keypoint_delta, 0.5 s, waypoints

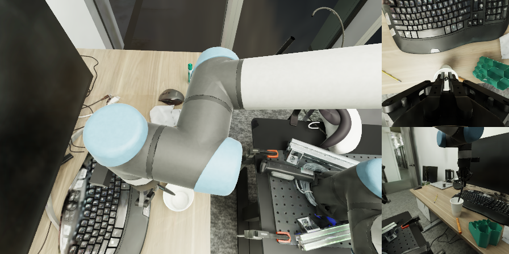R -89 513 112, 1 100 0, 16 0 99, 8. Camera 727, 0 89 46, 100 0 0

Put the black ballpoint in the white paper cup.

R526575495503501509500501492
